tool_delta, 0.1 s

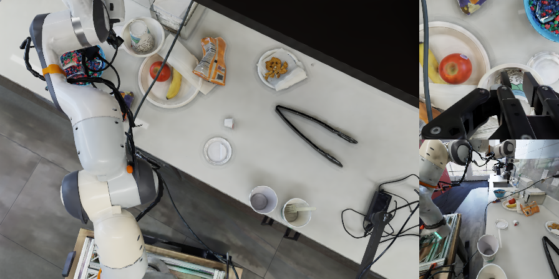R -293 1180 545, 8 100 -1, -75 7 65, 22. Camera 1392, 1 98 20, 100 -1 0

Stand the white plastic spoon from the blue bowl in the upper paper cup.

R489545508491503499500
